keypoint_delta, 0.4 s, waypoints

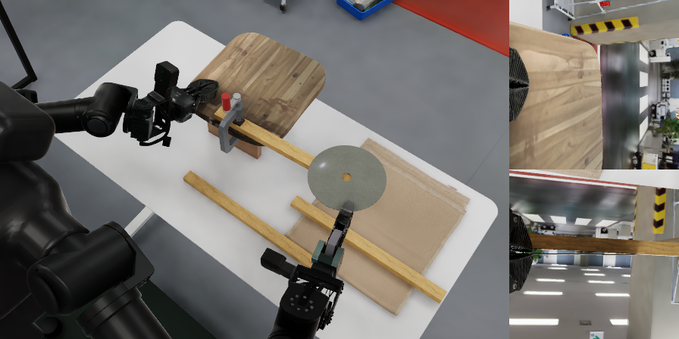R 203 1046 579, 42 -2 91, -6 -100 0, 2. L -114 1060 949, 61 33 72, 77 0 -64, 0. Camera 1270, -1 84 54, 100 1 0

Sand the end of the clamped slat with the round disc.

R424502550499498501500507501 L500502499499502498499502498
